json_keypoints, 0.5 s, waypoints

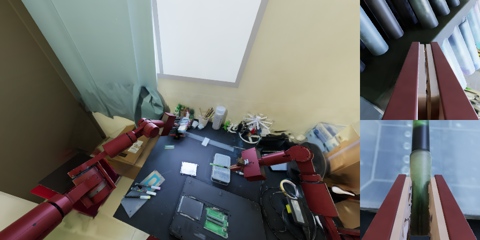R 430 -283 93, 17 60 -78, 96 -27 1, 7. L 720 34 137, 59 -55 -59, 43 -40 81, 0. Base. Camera 128 0 707, 75 1 -66, 1 -100 0
{"right": {"points": [409.5, -355.2, 186.4, 417.4, -279.8, 92.4, 443.3, -287.1, 92.7]}, "left": {"points": [649.1, 99.1, 208.1, 724.7, 29.6, 145.1, 716.0, 37.7, 129.0]}, "base": [0.0, 0.0, 0.000]}

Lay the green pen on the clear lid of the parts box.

{"right": {"points": [407.5, -355.2, 174.4, 418.7, -280.7, 80.5, 438.0, -286.1, 80.6]}, "left": {"points": [650.1, 99.0, 208.6, 725.6, 29.6, 145.5, 716.9, 37.7, 129.4]}, "base": [-0.6, 0.7, 0.000]}
